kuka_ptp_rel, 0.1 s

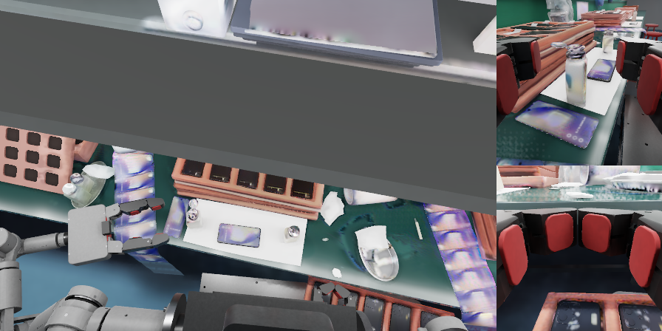R joints 51 -92 -111 -37 22 -91 -13, 175 -276 -26, 99 -10 -9, -10 -99 -2, 1. L joints -60 -46 56 -87 -132 97 98, 306 353 146, 32 -94 -13, -95 -31 -6, 106. Camera 79 54 1171, 41 2 -91, 9 -100 2

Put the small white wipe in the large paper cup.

R: PTP_REL {A1 -0.03, A2 0.05, A3 0.00, A4 -0.28, A5 0.01, A6 0.19, A7 -0.05}
R: GRIP(0.0)
L: GRIP(105.6)
